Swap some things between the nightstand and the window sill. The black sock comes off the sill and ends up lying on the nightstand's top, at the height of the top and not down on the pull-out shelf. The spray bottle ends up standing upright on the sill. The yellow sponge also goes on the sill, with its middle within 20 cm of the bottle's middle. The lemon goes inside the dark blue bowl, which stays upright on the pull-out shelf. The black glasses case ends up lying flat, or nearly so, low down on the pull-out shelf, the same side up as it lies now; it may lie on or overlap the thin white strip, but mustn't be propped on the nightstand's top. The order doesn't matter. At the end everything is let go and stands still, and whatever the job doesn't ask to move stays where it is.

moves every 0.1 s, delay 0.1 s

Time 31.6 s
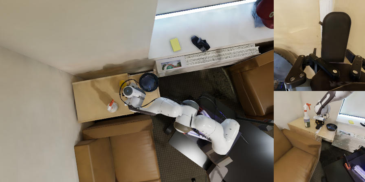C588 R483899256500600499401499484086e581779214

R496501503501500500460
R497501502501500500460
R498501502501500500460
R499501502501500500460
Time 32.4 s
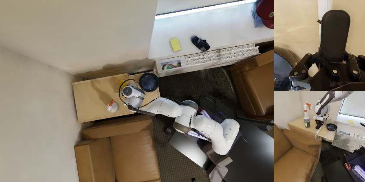C588 R482899257499600499401499484061e581779213

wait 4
R503496499
R504491498
R508481495
R512471493
R515462491
R518456488
R518463489
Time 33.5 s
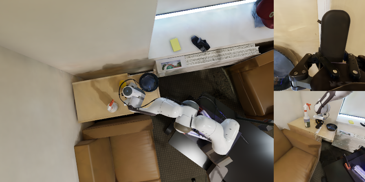C588 R482894257498600500401498484061e581776213

R517473490
R516483490
R514489491
R513491492
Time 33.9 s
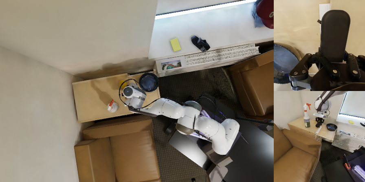C588 R483889256499600500401499483061e583771212

R511491493
R510491494
R511494494
R511500494
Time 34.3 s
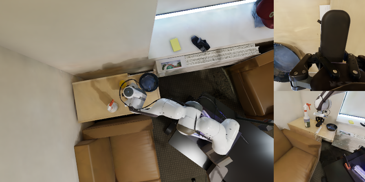C588 R484886255498600500401498483061e583768212

R509505495
R505507497
R502506499
R499504500
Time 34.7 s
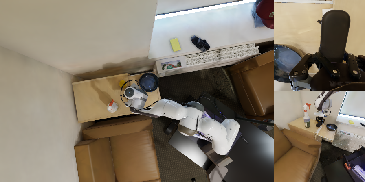C588 R487886254499600500401499484061e584765211

R497501501
R496500501
R496500501
R496500501
R496500501
R496501501
R497501500
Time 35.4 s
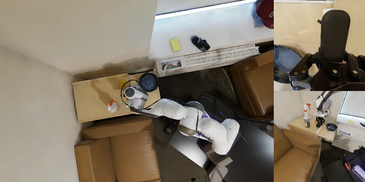C588 R487886254499600500401499484061e584765212

R497502500
R498503500
R498503499
R499503499
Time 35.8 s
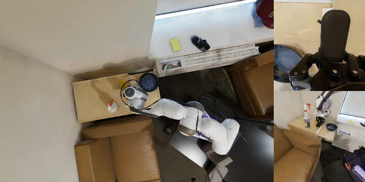C588 R486886254499600500401499484061e584766212

R500502499
hold
hold
hold
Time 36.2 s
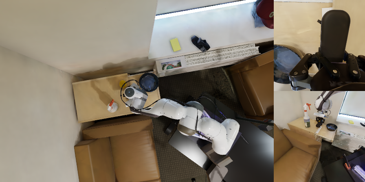C588 R486887254499600500401499484061e584766212

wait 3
R509502496500499499490
R517505493500498500490
R532511488500494500490
R544516483500491500490
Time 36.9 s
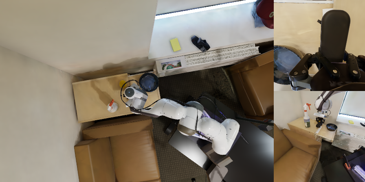C588 R488889253500600499401500483061e584766212

R553524481501489500490
R557529480501488501490
R546531485501490501490
R535531489502493501490
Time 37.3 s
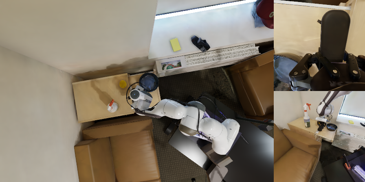C588 R498899249500600498403500477061e585763212

R522523495502495501490
R512517498502496501490
R506510501502496501490
R504505503502496502490
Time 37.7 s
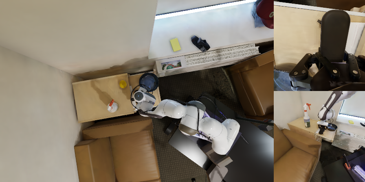C588 R504906246501600497403500475061e586764213

R502501504503496502490
R502501504503496502490
R503501503502496501490
R504501503502496501490
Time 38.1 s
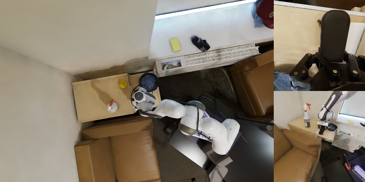C588 R504907246500600498404500473061e585764213

R504501503502497501490
R504500502
R503499500
R503499500
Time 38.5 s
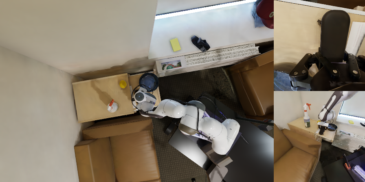C588 R504907247499600499404499471061e586764213

R503499500
R503499500
R503499500
R503499500
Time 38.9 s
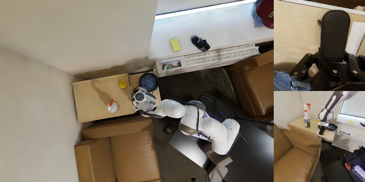C588 R504907247499600500404499471061e586764213

R502499499
R502499499
hold
hold
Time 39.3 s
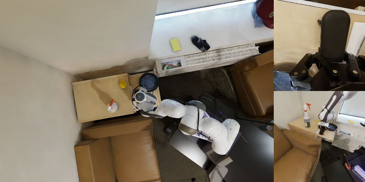C588 R505907247499600500404499471061e586764213

hold
hold
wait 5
R499499500500501500514
R499499500500501500512
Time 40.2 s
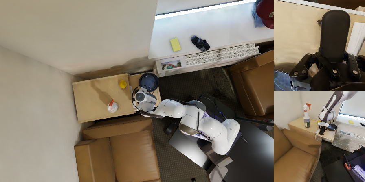C588 R505907247499600500404499471061e586763213

R499499500500501500512
R499499500500501500506
hold
hold
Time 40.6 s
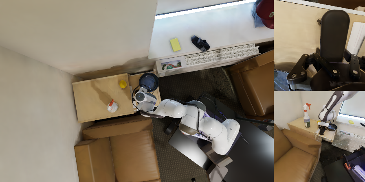C588 R505907247499600500404499471073e586763213

hold
hold
hold
hold
hold
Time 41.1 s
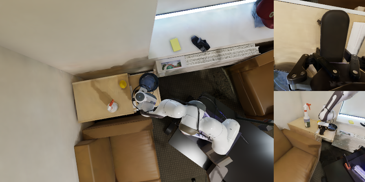C588 R505907247499600500404499471073e586763213

R500491499
R500482499
R498466498
R496453496
R487441489504495503500
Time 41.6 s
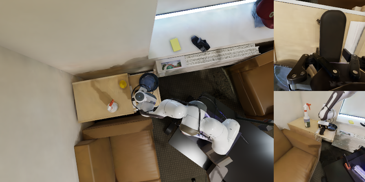C588 R504901247499600500404499471073e587759211

R478435481507490506500
R472437475512484509500
R470441473516480511500
R468446476518478513500
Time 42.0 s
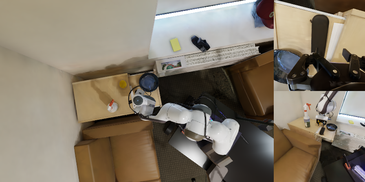C588 R495884242493600506407495463073e590750206

R468449478519478514500
R466450479519478514500
R464450480519479515500
R462450479519479515500
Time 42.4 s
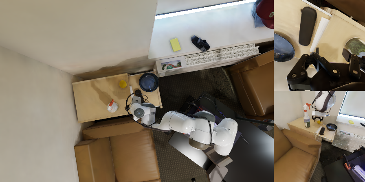C588 R484868235476595520418492443073e593743196

R461450478519478515500
R461450476519478514500
R461451475518478514500
R462454476517479513500
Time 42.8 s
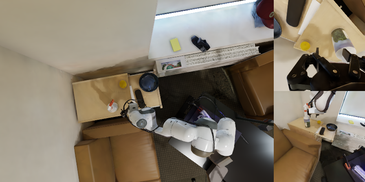C588 R470850227456584532435494424073e594739186

R463457477516480512500
R466462481512485509500
R467467483509489507500
R475478488506492504500
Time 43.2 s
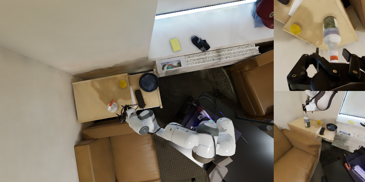C588 R461838221443575534447498415073e594738181

R483487494504494503500
R490495498504495501500
R493499499504496500500
R493499499503496500500
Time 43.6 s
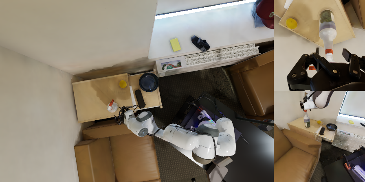C588 R459835219441574534448498414073e594738180

R493499499503496500500
R493500499503496500500
R494501500502497500500
R495503500
